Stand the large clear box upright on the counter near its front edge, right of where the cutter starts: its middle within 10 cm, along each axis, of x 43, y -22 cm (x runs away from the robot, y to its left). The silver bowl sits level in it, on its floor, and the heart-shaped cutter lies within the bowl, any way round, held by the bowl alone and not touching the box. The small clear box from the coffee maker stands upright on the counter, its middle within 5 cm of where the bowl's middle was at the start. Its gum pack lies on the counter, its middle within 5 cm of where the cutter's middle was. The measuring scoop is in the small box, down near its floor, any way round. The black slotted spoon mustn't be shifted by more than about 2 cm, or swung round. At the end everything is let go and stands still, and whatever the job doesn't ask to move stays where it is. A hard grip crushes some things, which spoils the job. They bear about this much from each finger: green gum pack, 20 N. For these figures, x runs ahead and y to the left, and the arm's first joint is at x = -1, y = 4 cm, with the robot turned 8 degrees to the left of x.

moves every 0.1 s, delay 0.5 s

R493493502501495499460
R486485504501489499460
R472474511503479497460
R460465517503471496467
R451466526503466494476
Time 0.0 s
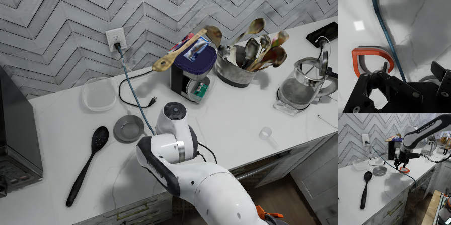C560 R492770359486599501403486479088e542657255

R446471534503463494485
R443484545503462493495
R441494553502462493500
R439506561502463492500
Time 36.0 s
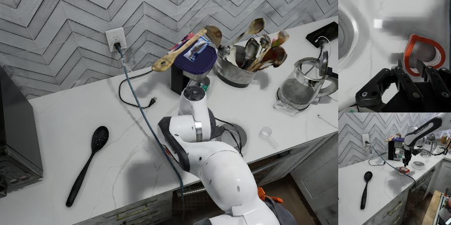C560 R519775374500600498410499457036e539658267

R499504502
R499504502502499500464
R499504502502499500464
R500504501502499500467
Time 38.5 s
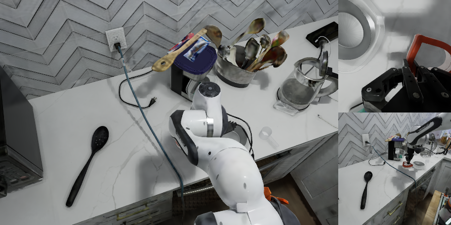C560 R532770380498600502410499457013e541659267

R558505514495500498490
R544509513495500499490
R524505510496500500490
R511499508497500500490
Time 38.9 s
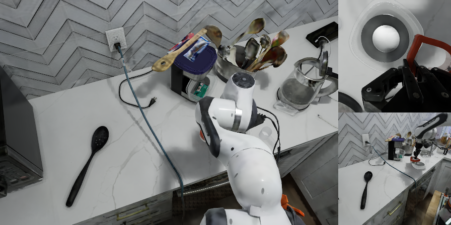C560 R557762383498600504410500457013e544659267

R503493507
R501490505
R501490504
R500490503
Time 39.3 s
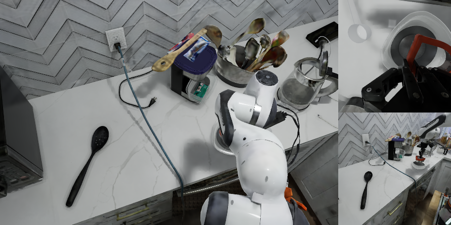C560 R575764386500600502410501457013e545660273

R500492502
R500495501
hold
hold
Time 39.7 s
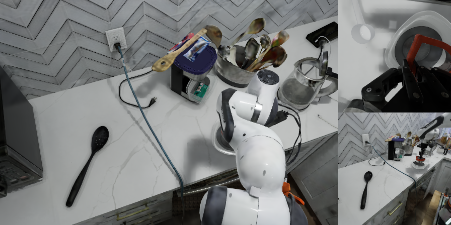C560 R577766387500600502410501457013e545661276

hold
hold
hold
hold
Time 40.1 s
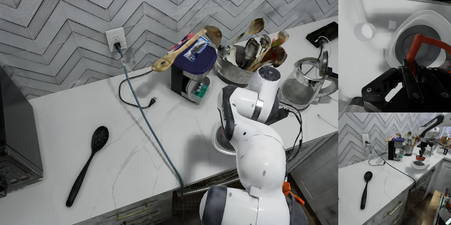C560 R577763388500600501410500457013e545661277

hold
R501509499
R501519498
R502532498
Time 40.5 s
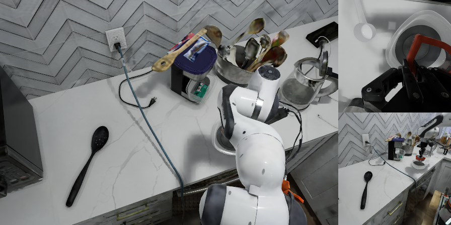C560 R577764388500600500410500457013e545661278

R502542499
R502541500
R501536501
R501522501
R501511501
R501504501503499499490
R501502501503499499490
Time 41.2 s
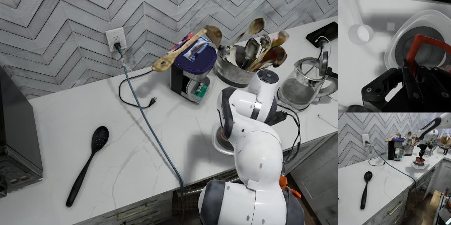C560 R577771387499600498410498457013e545662280

R501502500503499499490
R500503499
R500502498
R499502497
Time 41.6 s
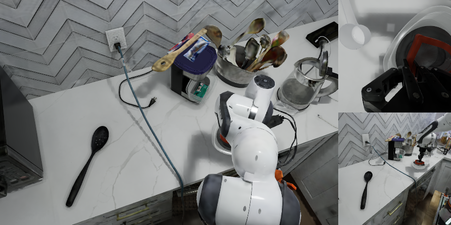C560 R577777387499600497410498457013e544663284

R499502497
R499502498
R499502498
R499503498
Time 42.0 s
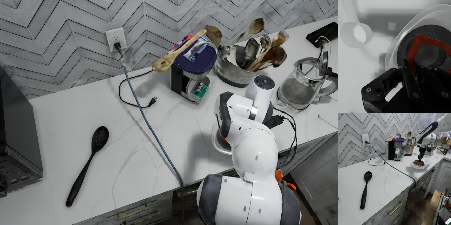C560 R578778388500600499410500457013e544663284

R500503498
R500502498499500500514
R500502498499500500510
R500502498499500500510
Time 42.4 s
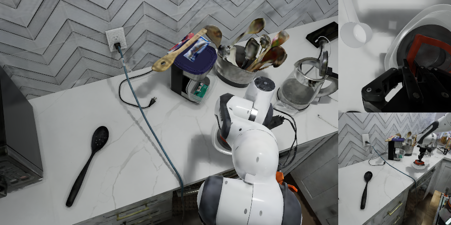C560 R578777388500600501410500457013e544663283

hold
R502495505
R502494506
R502494505
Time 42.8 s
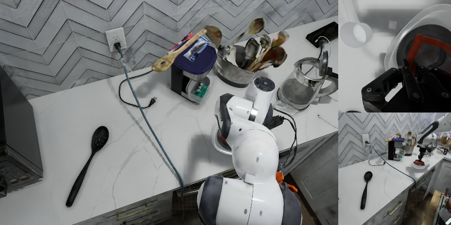C560 R577778387500600500410500457021e544663283

R502495505
R502496503
R501498501
hold
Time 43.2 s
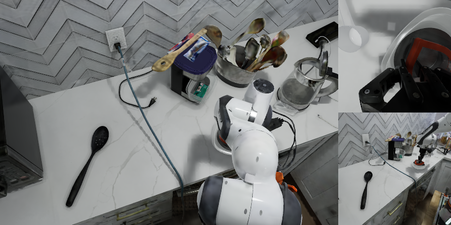C560 R577779386500600499410499457023e544663283

R501492499
R501483499
R500464498
R499447496
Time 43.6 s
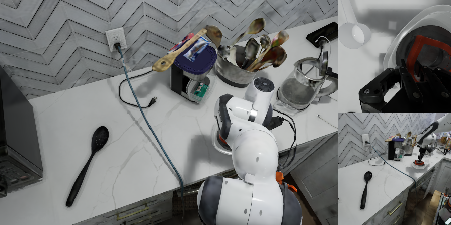C560 R577778388500600501410500456023e544663283

R484445502505497505517
R470449508510493509517
R453462514516488514514
R440473518519484517506
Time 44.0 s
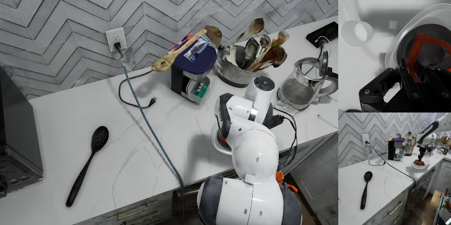C560 R578776389501600501410501456023e544663282

R435479521522482518500
R434481522524482517500
R435483522524482517500
R437485522524482517500
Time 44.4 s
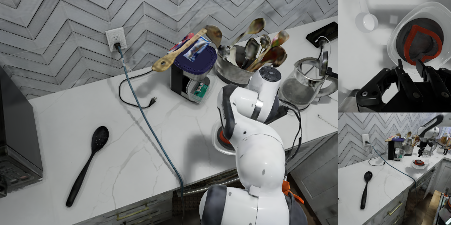C560 R573759393495599510413500450040e545661276

R440490522524483517500
R443495522524484516500
R454502518520487512500
R465507516516490509500
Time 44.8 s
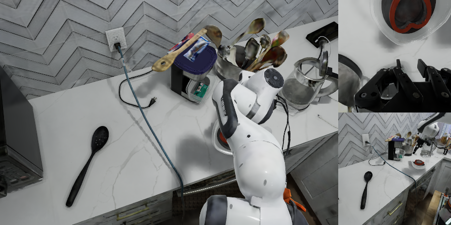C560 R556753401476593526423498436041e545659272

R480509511510494505500
R490508506505498502500
R496506503
R497503502
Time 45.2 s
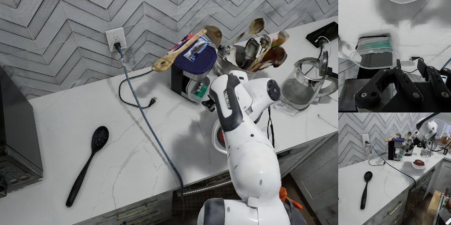C560 R537748408453578540437502422041e544659271

R498502502
R498502502
R499503502
R500504501
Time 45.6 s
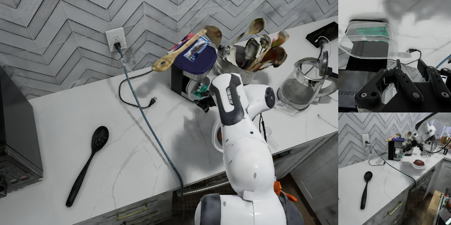C560 R531749410446571544443507418041e543660274

R500504500
R501503499
R501501499
hold
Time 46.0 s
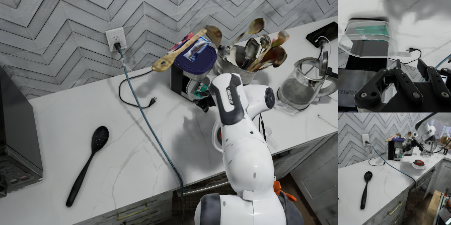C560 R530749411445571545443507418041e542660274

hold
hold
hold
hold
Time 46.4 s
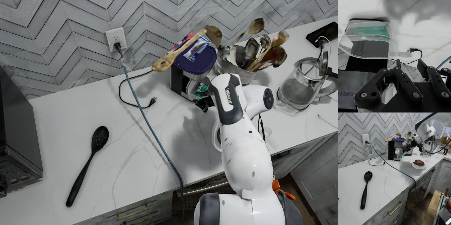C560 R530750411446571545442507419041e542660275

hold
R503500506500495500500
R506500514500491500500
R507505522500487501500
R507511530499485501500
R502520528499488500500
R497526525498493500500
R491530520498496501500
R487530516498497501500
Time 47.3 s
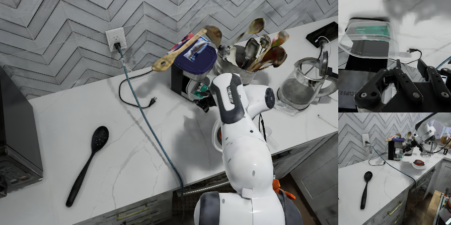C560 R531750412444570544445508417041e542661276

R487525513499497501500
R489520512
R493512511
R497505509
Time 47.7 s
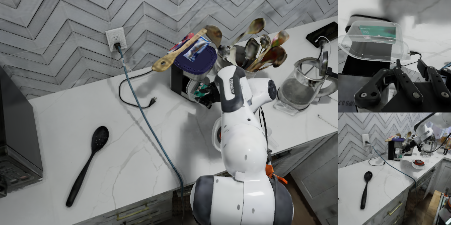C560 R532755417441571539453509412041e541664286

R499501508
R499499508
R499500507500500501460
R499500507500500501460
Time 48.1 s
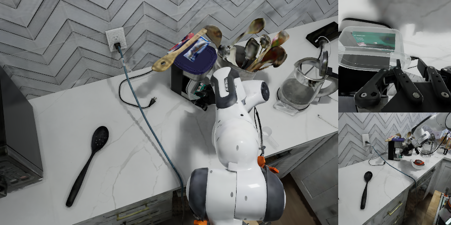C560 R528763419440571537455508411041e539667291

R499501505499500501462
R500502504499500501472
R501501502499500501481
R501500500499500501488
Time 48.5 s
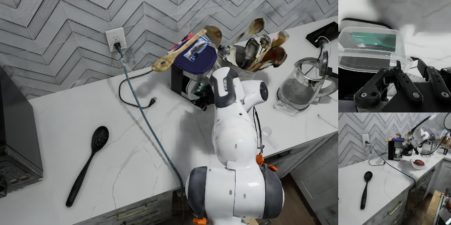C560 R528763420440571537455508411039e538668292

R500500499499500501488
R499500498499500501488
R499500498
R499501498
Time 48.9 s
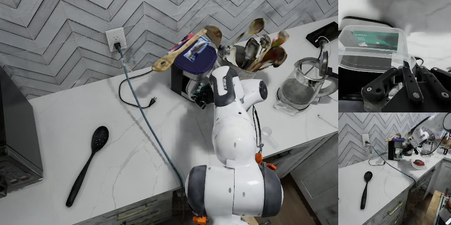C560 R528763422440571537455508411012e538668293

R499501498
R499501498
R499493496
R499485493
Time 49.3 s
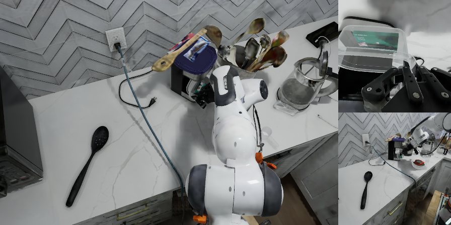C560 R528763422439570537455508411012e539668294

R499481477
R500477460
R500477443
R500479432
R500483436
R501487444
R501491460502501497490
R501494474502501497490
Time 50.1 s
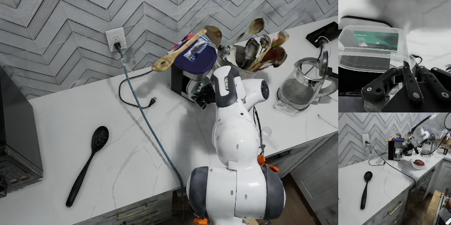C560 R528761419438570536455506411012e539667290

R501496484502501497490
R501498490502501497490
R502499492502501496490
R502498493502500496490
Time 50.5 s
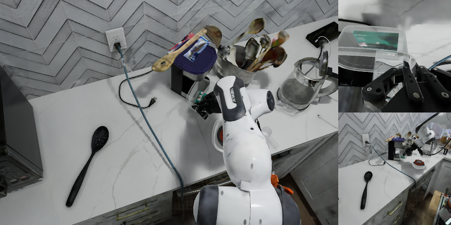C560 R527757404437569535456505410012e542661278

R501497493502500497490
R500496495
R501497497
R502499498
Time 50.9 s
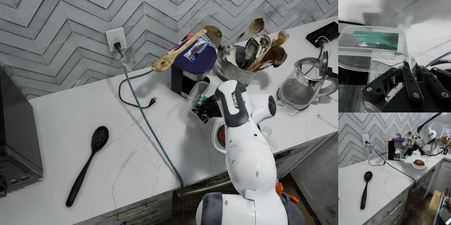C560 R527757401437569535455504411012e543660274

hold
R501501501
R500501502
R499501502
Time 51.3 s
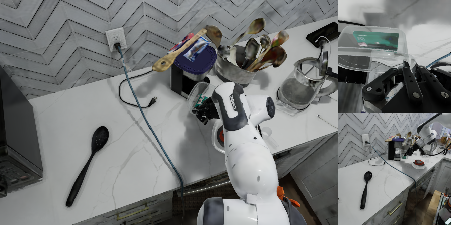C560 R527756399439570536455507411012e544659271

R500501502
R500501502
R501501502
R501501502
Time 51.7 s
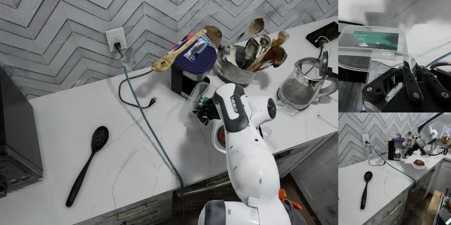C560 R528756398439570537455508411012e544659270

R501501502
R501503494498497494490
R501506485497493488490
R500507475495489481490
R497505467494487477490
R496503460494486474490
R496504454494485472490
R497505450495485471490
R498507448495484470490
R499508448496485469490
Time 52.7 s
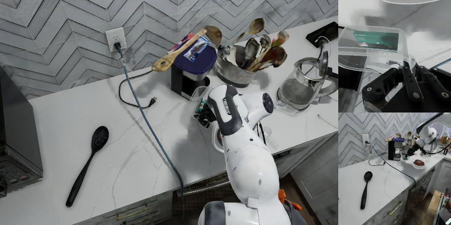C560 R529759394447580528465509407012e544659269

R500509447496485469490
R502510447496486468490
R504511446496487468490
R507511449498489466490
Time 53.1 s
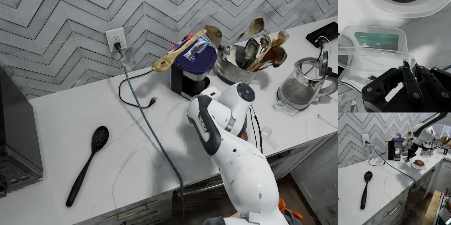C560 R529762383471595514485510402012e544658262

R509511453500491465490
R511512461502493464490
R513512468503495463490
R512511478504497463490
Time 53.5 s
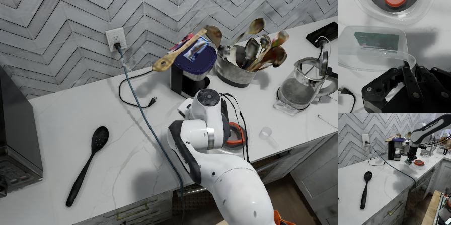C560 R527765370503600509506508401012e543657254

R511510486504499462490
R504508492504501464490
R499507497504502467490
R494505501504503470490
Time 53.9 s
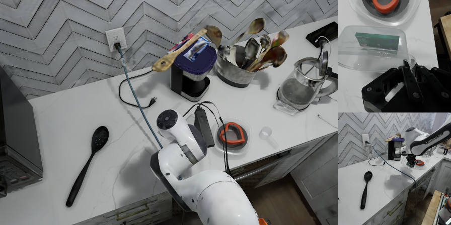C560 R527770359538592512521505402012e539657250

R491503503504503471490
R490502503503504474490
R489502502503504476490
R492502502502503484490
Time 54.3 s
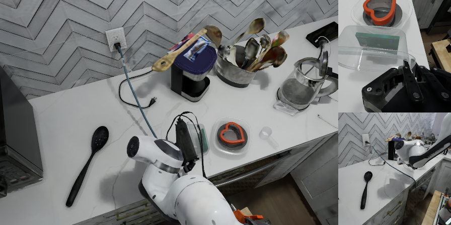C560 R529772353568571520527502404012e534658254

R495501502501503490490
R499498501500503495490
R501495500500503497490
R502493499500503497490
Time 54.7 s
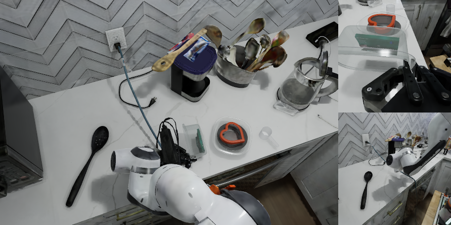C560 R527773353586545523526499404012e527660269

R502494498500503497490
R501497498499502498490
R500500498
R501501498
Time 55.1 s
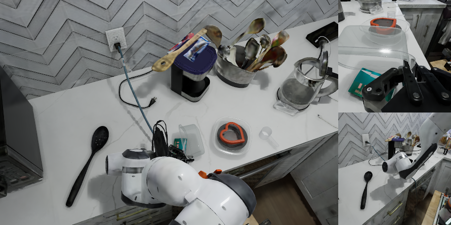C560 R525775353589540523526498403012e524663277

R501502498
R501501498
hold
hold
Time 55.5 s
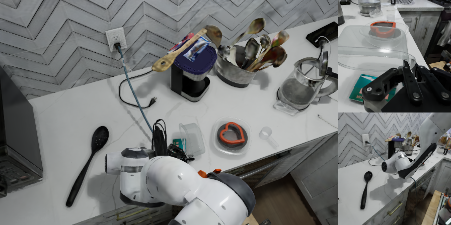C560 R525773354590537522525498403012e524663277

hold
hold
hold
hold
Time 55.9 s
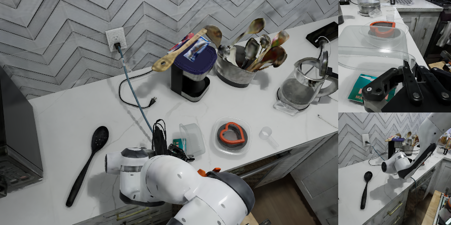C560 R525774353590537522524497403012e524663278

hold
R498490500499500507490
R496481500498500514490
R492466501496499524490
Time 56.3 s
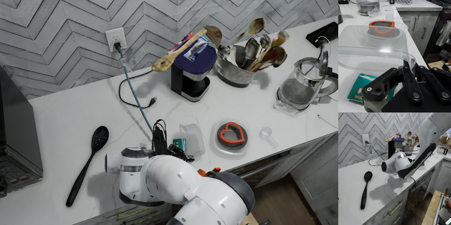C560 R525774353590538521524497403012e524663277

R489453501496498532490
R483447503496497537490
R478447503497496539490
R466457506498496539490
R454468510498497538490
R443477514497497538490
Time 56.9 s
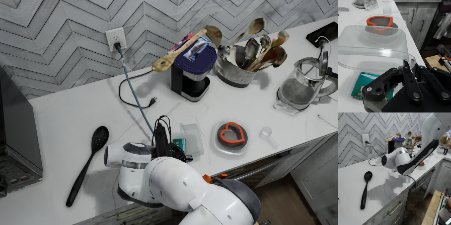C560 R523770353585550516521496402012e526661270

R437483518496498537490
R435486519496498537490
R435488520496499537490
R435491521496499537490
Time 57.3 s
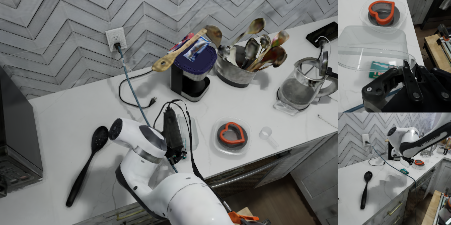C560 R514755353559580512521499402012e534658251

R436493521496499537490
R437498521496499537490
R438501521496500537490
R440505519496500536490
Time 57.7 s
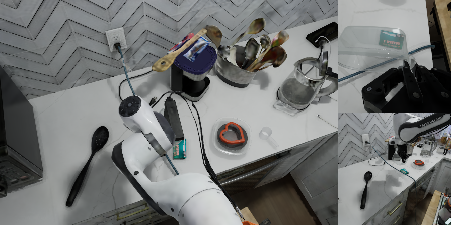C560 R495748356523597508520503402012e537657248

R441509519497501536490
R452525520498501532490
R463542520498502529490
R482558520499502521490
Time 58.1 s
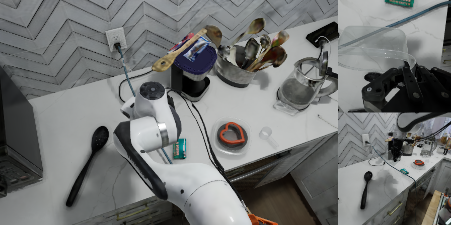C560 R475745359483599501518504402012e538657252

R496566519500502515490
R504565517501501510490
R507560515501501507490
R508549511502501503490
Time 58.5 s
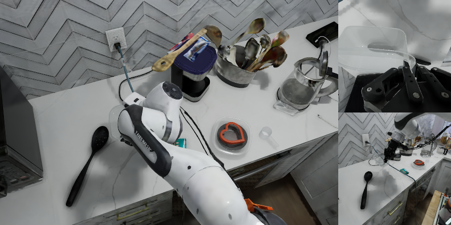C560 R456746362446584495516505401012e537658260

R508539508
R507525506503501498490
R507515506503502497490
R507509505503502497490
